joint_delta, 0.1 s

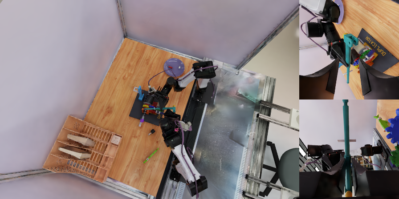R joints 27 95 29 71 -51 104, 246 -11 198, 21 98 5, -17 8 -98, 14. L joints -44 66 60 -38 40 102, 180 16 236, -6 -84 -54, -32 53 -79, 41. Camera 214 303 1349, 10 -28 -95, -94 -34 0

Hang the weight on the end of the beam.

R433450485455507451486 L502511502497473413501
